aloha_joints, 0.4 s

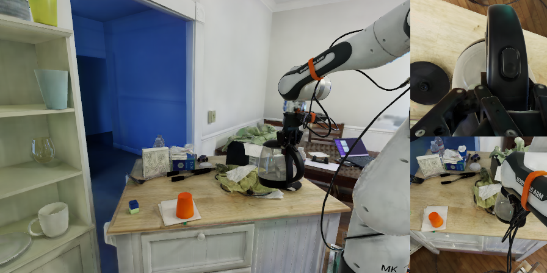R joints -8 -22 -41 -135 -14 118 -13, 285 -354 253, 2 2 -100, 46 89 3, 40. Camera 93 556 512, 55 -80 -23, -82 -57 2
[-0.143, -0.380, -0.714, -2.356, -0.238, 2.060, -0.221, 0.46]

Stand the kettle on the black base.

[-0.182, -0.424, -0.692, -2.329, -0.275, 2.025, -0.177, 0.00]
